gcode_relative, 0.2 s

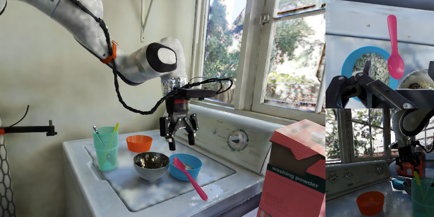R 645 -44 125, 3 -29 -96, -99 -11 0, 81. Camera 260 -485 348, 55 82 -17, 83 -55 6

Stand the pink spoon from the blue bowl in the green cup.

G91 G1 X-0.3 Y-1.3 Z-17.1 A1.9 B0.3 C1.2 S54.8
